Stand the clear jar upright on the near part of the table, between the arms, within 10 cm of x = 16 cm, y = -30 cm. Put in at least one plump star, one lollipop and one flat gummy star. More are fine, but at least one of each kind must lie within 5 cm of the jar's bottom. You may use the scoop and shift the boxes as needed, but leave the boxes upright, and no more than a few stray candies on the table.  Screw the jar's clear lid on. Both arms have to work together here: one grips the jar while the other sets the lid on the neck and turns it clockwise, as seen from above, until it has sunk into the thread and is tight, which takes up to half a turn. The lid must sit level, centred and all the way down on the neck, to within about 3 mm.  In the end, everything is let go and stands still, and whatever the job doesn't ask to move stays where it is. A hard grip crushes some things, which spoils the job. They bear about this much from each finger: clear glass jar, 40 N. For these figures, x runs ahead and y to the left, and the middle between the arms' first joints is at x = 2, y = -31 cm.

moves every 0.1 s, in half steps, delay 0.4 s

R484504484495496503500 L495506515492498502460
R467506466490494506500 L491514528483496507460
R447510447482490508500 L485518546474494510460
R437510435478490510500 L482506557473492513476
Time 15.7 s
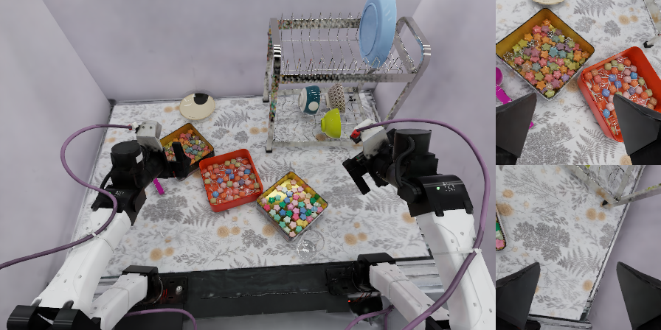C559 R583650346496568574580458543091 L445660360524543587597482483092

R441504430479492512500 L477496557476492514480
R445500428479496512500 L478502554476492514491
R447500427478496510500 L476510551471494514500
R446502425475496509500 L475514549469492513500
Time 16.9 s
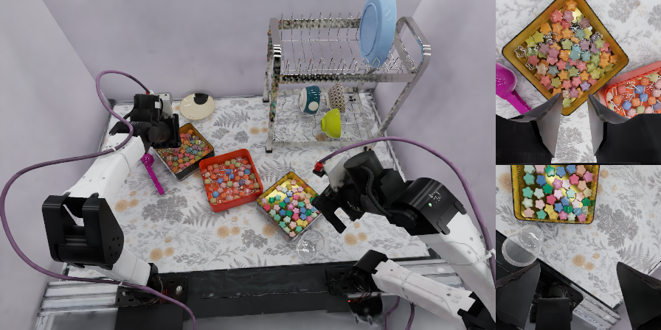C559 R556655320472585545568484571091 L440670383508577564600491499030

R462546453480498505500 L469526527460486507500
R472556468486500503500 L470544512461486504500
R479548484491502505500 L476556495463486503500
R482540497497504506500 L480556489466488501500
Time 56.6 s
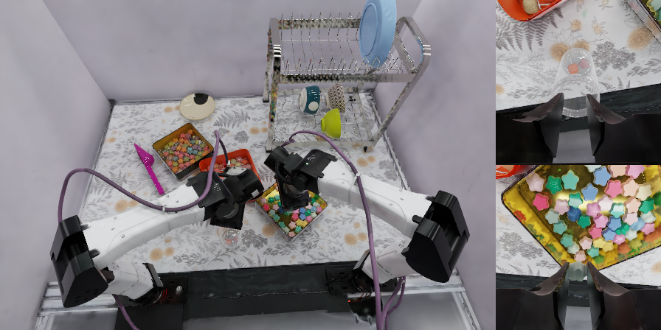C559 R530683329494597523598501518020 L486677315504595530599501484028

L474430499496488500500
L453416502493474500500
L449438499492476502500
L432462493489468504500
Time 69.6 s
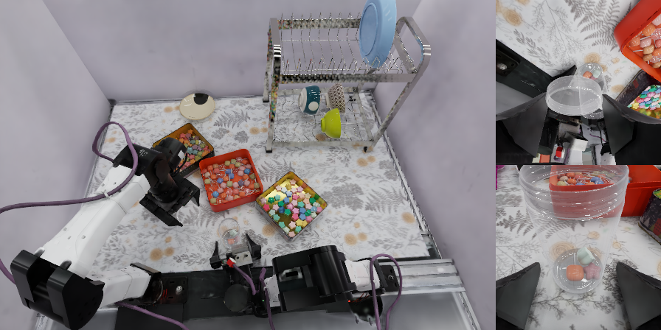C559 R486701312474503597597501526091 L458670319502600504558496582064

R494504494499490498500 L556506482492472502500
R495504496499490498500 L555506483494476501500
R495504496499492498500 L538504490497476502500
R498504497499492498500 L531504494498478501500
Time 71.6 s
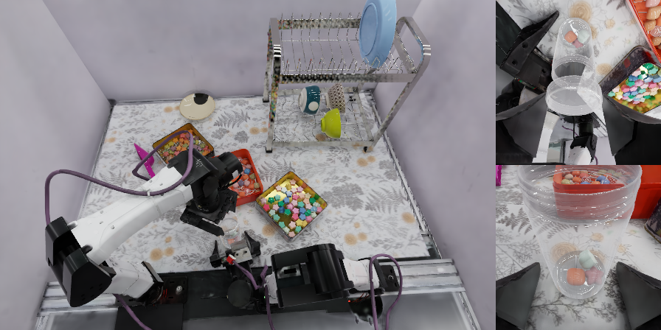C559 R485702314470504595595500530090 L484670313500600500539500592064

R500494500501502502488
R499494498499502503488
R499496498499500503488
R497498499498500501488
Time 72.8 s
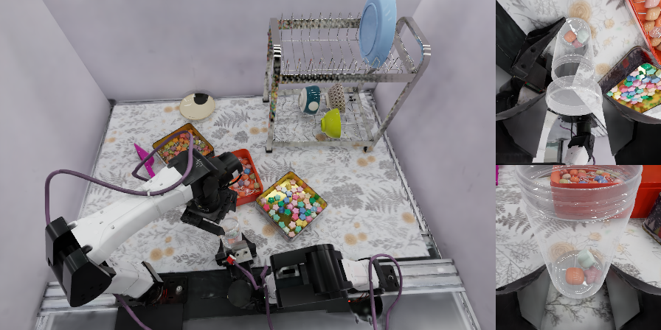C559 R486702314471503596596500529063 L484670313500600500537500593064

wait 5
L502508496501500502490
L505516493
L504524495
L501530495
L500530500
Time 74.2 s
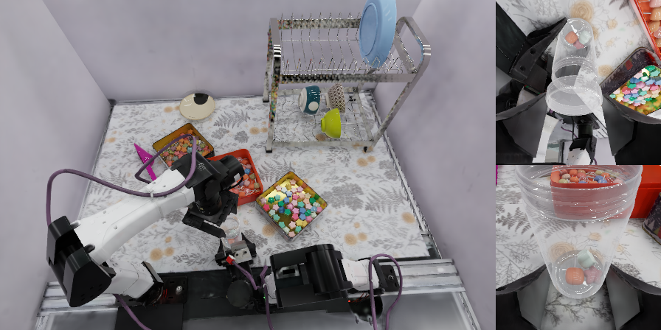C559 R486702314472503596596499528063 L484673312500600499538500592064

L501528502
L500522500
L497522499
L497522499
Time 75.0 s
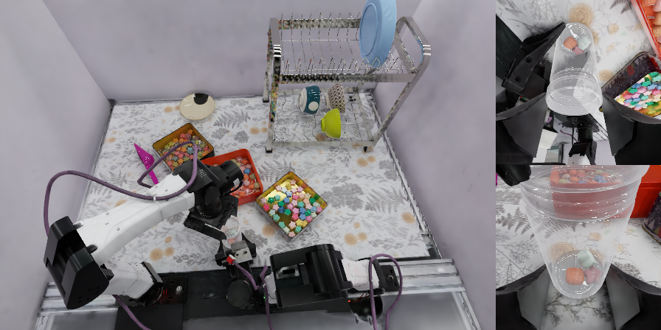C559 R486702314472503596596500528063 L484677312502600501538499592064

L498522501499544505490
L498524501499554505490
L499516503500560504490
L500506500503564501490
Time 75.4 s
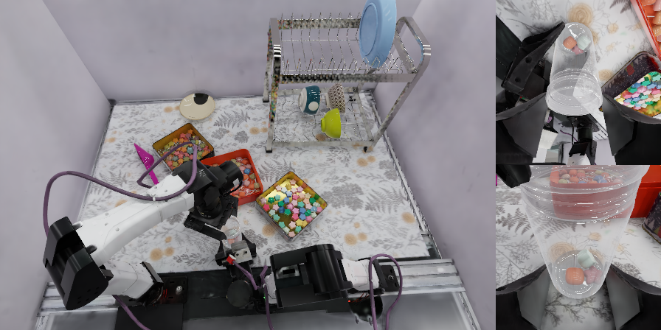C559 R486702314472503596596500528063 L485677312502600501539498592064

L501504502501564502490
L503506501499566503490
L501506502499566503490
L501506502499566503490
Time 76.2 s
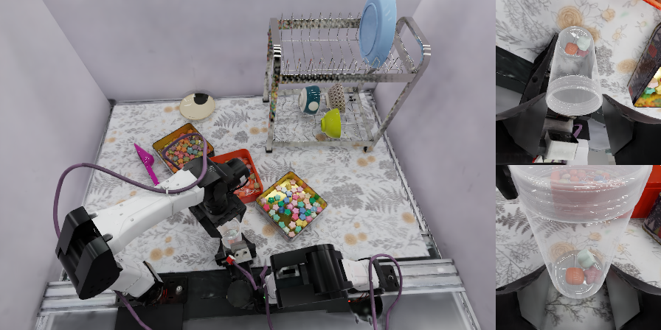C559 R486702314472503596596499529063 L485680313501600501578499563064

L503506501499566503490
L503504501501566502490
L503506501502566503490
L504506500502566503490
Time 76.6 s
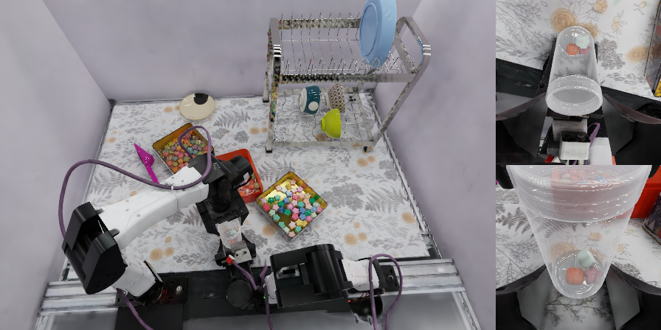C559 R486702314471503596596499529063 L485680313501600500591499540064

L504504500502568503490
L504504500499568503490
L504504500499568503490
L504504500499568503490
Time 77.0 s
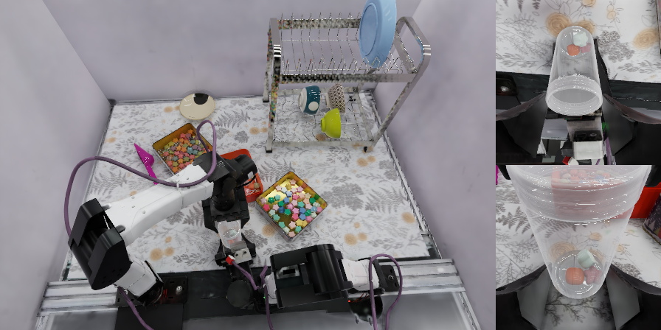C559 R486702314471503596596499529063 L486680313501600500599499515064

L504504500501568502490
L504504500501568502490
L506504499501568502490
L506504499499570503490
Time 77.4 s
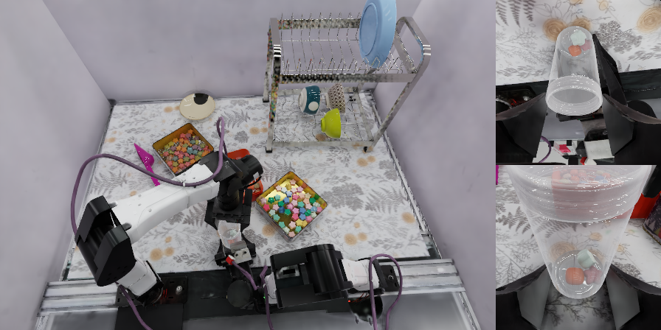C559 R486702314471503596596499529063 L486680313501600500599499488064

L504504500499554503490
L501506497499548503490
R495500499 L496506498499538503490
R495500499 L497506499498534504490
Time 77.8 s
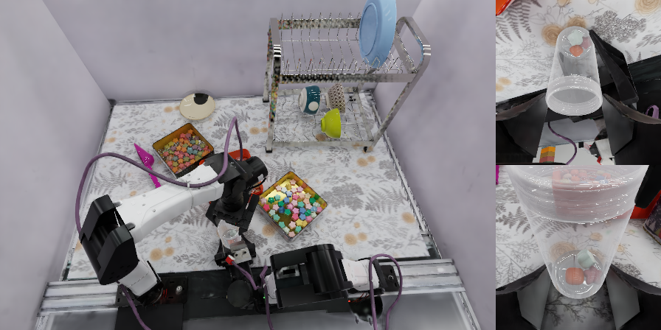C559 R486702314472503596596499528063 L487680313501600501593499464064

R495500499 L497506499498528504490
R495500499 L497506499498526504490
R495500499 L497506499499522503490
R495500499 L497506499499520503490
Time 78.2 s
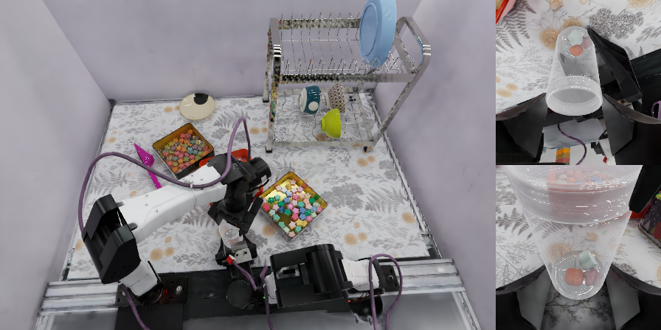C559 R487702314473503596596498527063 L488680313502600501589499455064

R496500498 L497504499499516503490
L498504501499512503490
L498504501499506503490
L497504502
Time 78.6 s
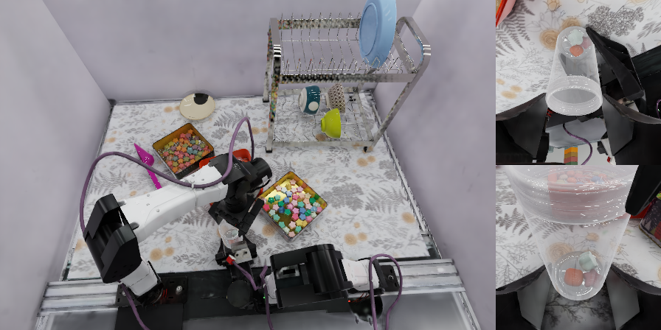C559 R486702314473503596596499527062 L488680313501600500586499449064

L498504501
L498504501
L498504501501502502514
L498504501501502502513
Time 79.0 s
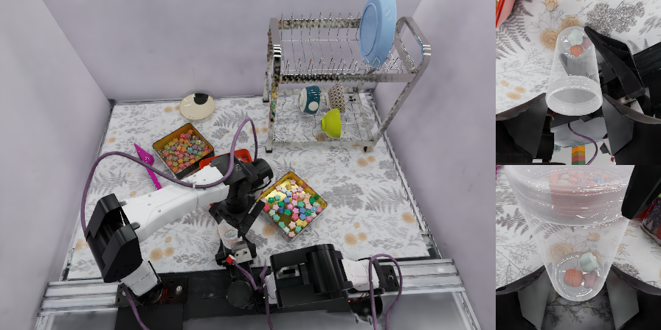C559 R486702314472503596596499528062 L487680312501600500584499445064

L498504501501502502511
R513502506501506495500 L499498503502494499500
R517504506502508492500 L498494504503490498500
R517504506502508492500 L498494504502490496500
R516506504502508492500 L499494503502490496500
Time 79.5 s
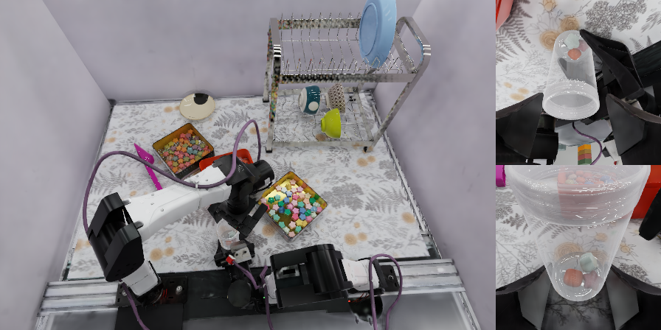C559 R484702313468504595595503532062 L487681312499600499581500441076

R516506504502508492500 L501492502502492496500
R514506504503506494500 L501468502502492496500
R508504502502504496500 L501448502502494496500
R505502501 L502424503
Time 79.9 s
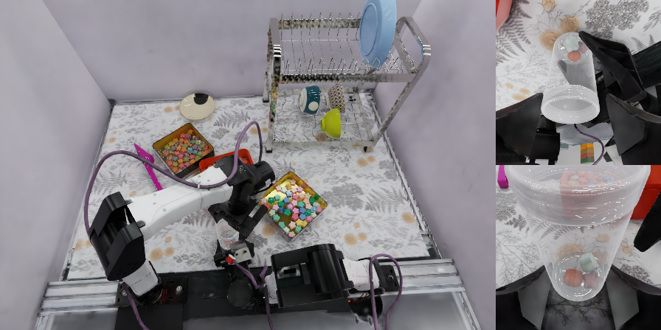C559 R484702313468504595595503532062 L487681312498600499580501440076

L502404503
R500504500500500500530 L482400501502494499500
R500504500499498498530 L461408497501490502500
R500506500501498497524 L433428495502482503500
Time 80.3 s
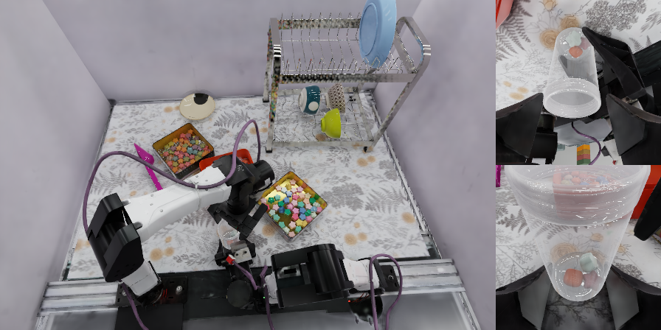C559 R485702314471503596596501529062 L488679312500600500582500443076

R500506500 L414440499503476501500
R504504484499494498500 L411450502506474499500
R508504470501492497500 L411462502506474499500
R513504458501490497500 L438484496502482503500
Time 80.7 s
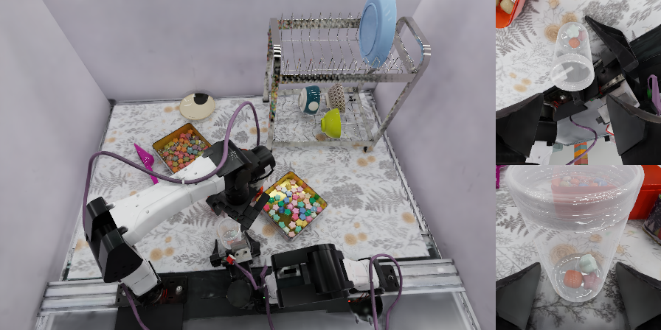C559 R486701314472503596596501528090 L488666314504600503583499445076

R511496450500488500500 L465496495499490505500
R508492466499492503500 L485504495496498505500
R509484472498494504500 L494506497496500505500
R507480475498494504500 L494506497496500505500
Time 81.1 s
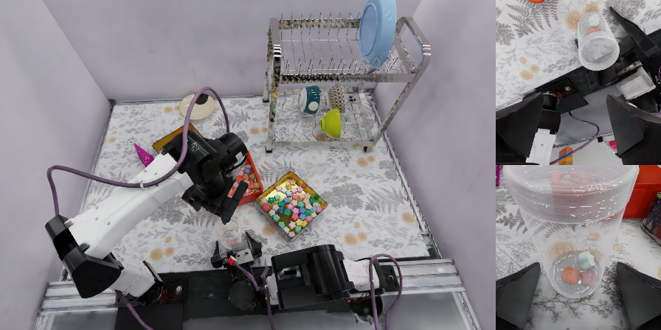C559 R487702312470503595595499530091 L476658315507599509590498456076

R507478473498494504500 L494504497496500505500
R505484476 L494504497496500505500
R506490483 L496504498
R508492486500498500500 L497504499
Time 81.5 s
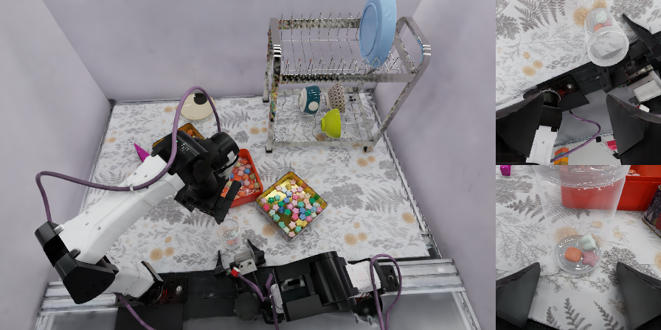C559 R488702307465503593594498535091 L473657314506599510591499458076

R509488483 L498504501
R508486482501496502500
R507484480
R506486487
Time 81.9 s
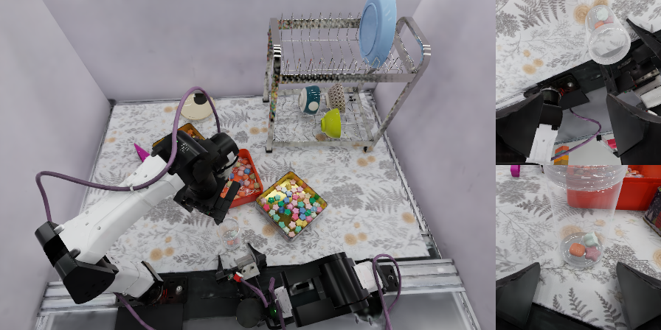C559 R488700303462504592592499538091 L473657314505600509591499458076

R505486493
R502486496
R502486499
R502488499
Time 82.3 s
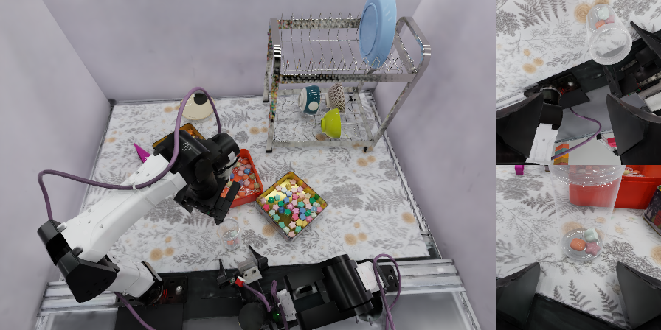C559 R489700300460504591591498540091 L473658314504600508591500458076

R502488499
R502490499
R502496499
hold
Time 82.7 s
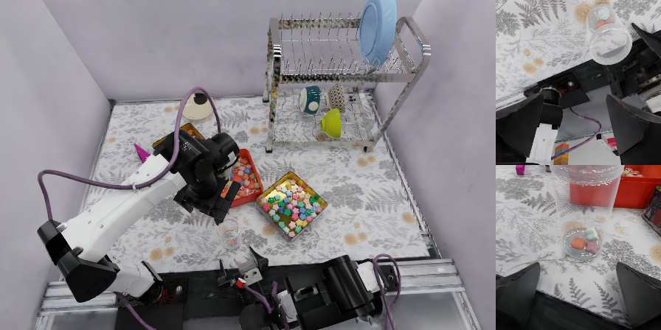C559 R489700300460503591591499540091 L473658314504600508591500459076

R502504499
hold
hold
hold
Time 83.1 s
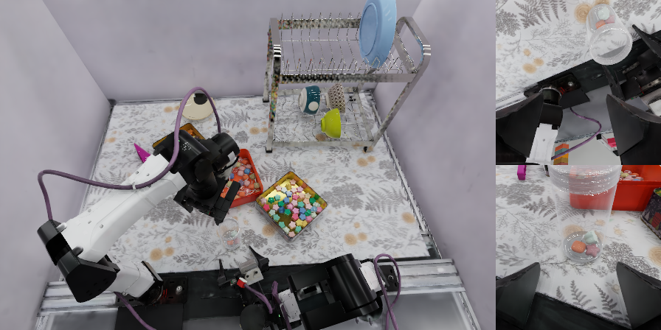C559 R489698300460503592592501540091 L473658314504600508591500459076

hold
hold
hold
hold
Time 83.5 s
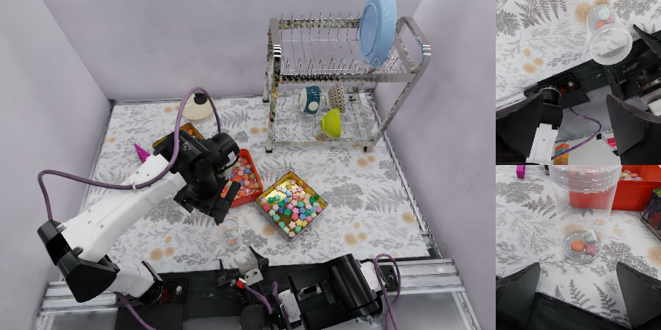C559 R490698300460503592592499540091 L473658314504600508591500459076

hold
hold
hold
hold
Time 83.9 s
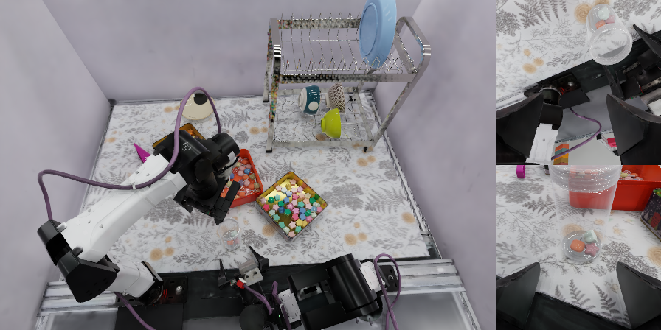C559 R490698300460503592592499540091 L473658314504600508591500459076

hold
hold
hold
hold
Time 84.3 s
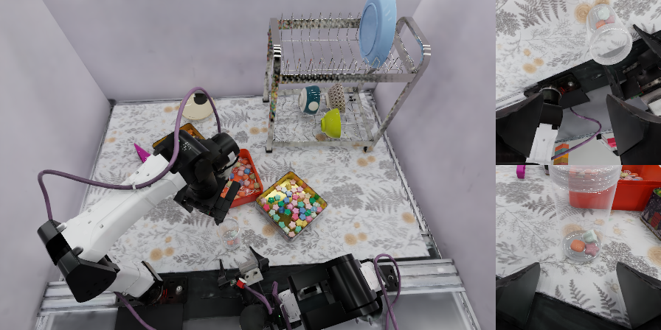C559 R490698300460503592592500540091 L473658314504600508591500459076

done
